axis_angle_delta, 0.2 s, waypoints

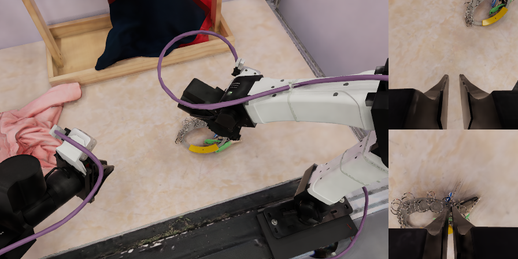R 251 -191 81, 57 -36 -74, -63 -77 -12, 6. L 200 107 130, 58 -73 -37, -78 -62 0, 16. Camera -118 3 724, 50 -15 -85, -30 -95 -1

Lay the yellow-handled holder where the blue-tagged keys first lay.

right position: 1.6 -4.1 1.1; rotation: -0.81 -0.58 0.08 8.4; gripper: 0.0
left position: 0.0 0.0 0.0; gripper: 1.6
